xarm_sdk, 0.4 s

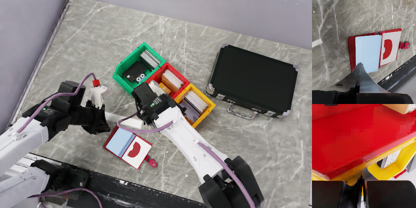R 327 -48 61, 45 -27 -85, 75 -41 53, 1. L 208 189 63, 26 -55 -79, -25 -83 50, 0. Camera 143 -4 766, 26 7 -96, 27 -96 0
right.set_servo_cartesian([326.7, -47.9, 60.8, 148.1, 1.1, 60.7])
right.set_gripper_position(10)
left.set_servo_cartesian([208.4, 189.0, 62.9, 147.7, -20.6, -4.1])
left.set_gripper_position(0)

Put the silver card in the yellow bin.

right.set_servo_cartesian([327.7, -46.4, 62.9, 148.3, 0.5, 60.8])
right.set_gripper_position(197)
left.set_servo_cartesian([208.2, 189.1, 62.7, 147.7, -20.6, -4.1])
